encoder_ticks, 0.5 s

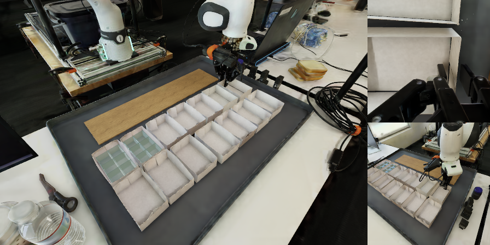R joints 18 32 6 -120 -6 151 -61, 524 237 13, -2 -1 -100, -100 0 2, 24. Camera 919 -362 469, -52 47 -72, 66 75 1
2249,2407,2115,686,1974,3767,1349,24

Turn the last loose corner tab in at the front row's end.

2246,2401,2117,678,1977,3779,1350,26
